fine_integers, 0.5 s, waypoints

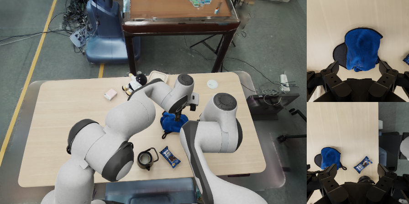R 335 -241 318, 2 0 -100, -100 -2 -2, 85. L 526 -153 141, 0 1 -100, -99 10 0, 85. Camera 35 -40 1173, 47 2 -88, 4 -100 0
33498,-24111,31816,-22374,21857,-257,8496,52585,-15350,14095,-21038,23255,65,8492

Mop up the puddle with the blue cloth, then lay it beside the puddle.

33498,-24111,31817,-22373,21857,-257,8497,51444,-10712,18615,-21043,23300,66,8500
